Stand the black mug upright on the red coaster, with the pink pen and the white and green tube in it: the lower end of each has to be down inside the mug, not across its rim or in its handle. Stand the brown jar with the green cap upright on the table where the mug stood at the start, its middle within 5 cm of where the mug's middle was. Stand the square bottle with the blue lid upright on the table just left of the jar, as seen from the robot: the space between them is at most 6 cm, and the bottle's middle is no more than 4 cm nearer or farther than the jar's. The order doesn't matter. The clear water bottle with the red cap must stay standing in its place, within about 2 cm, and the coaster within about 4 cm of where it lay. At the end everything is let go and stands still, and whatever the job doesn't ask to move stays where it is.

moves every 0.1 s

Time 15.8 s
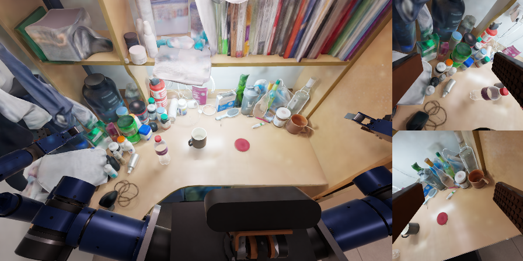C556 R643638352498560580586542471076 L385641342497563578587464532076

R498514493496499503500 L501501501499499501500
R496527487492498506500 L501501503498497501500
R493542477486497510500 L503504505496495503500
R491553468482496512500 L505506508494494504500
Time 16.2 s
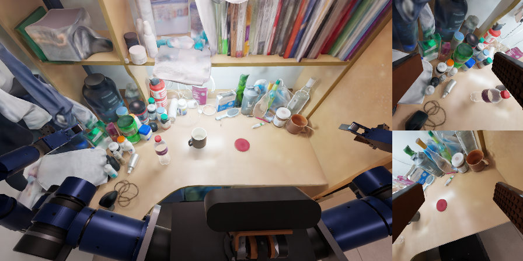C556 R641651344488571569583545468076 L387642344492565575587467538076

R491554461480495514500 L508512514492494506500
R492551456479496516500 L511516519491494506500
R497542448478495517500 L514522523490493506500
R501535440477493518500 L516525527490493506500
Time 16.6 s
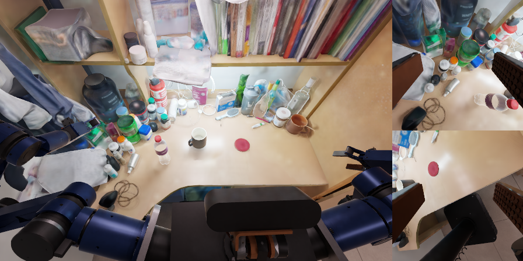C556 R638671323465584542575552459076 L393649353481573566584478550076

R507520438480493521500 L516528528491495506500
R512512435480494523500 L517529530493495505500
R525508436481497529500 L517529530495495505500
R531503447487500535500 L517529530495495505500
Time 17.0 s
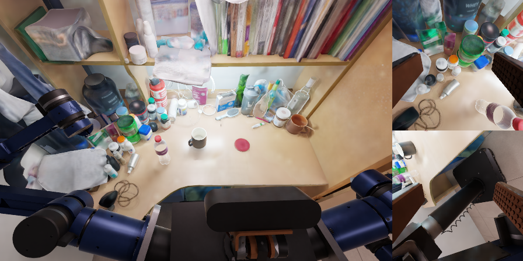C556 R644676300436575517560563450076 L399659364472576558581486557076

R535511466493506540500 L517530530496495504500
R536519485497510545500 L518531530497494504500
R527528498500513547500 L518531529498494504500
R519534507501515547500 L520531529499494504500
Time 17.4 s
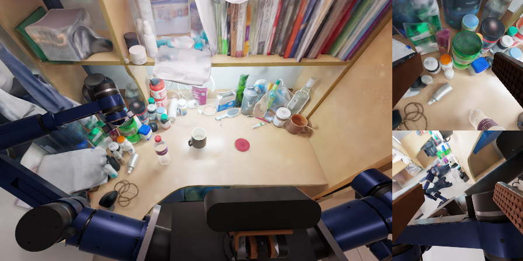C556 R658684290406523524505581442076 L407672376463577552576493565076

R508536512501516547500 L519531528500493503500
R500537514502516547500 L519532527501493504500
R490536516501517547500 L518533526501493504500
R483534519499518547500 L520534526502493504500
